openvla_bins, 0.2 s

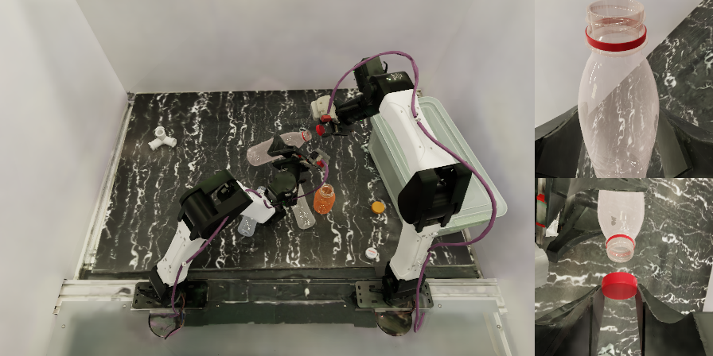R 152 -135 892, -73 26 63, -23 -96 13, 30. L 53 -105 980, 14 -92 37, 65 37 66, 60. Camera 944, -2 -50 -86

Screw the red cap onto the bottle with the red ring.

117 133 139 127 128 127 0 128 128 128 128 128 128 159
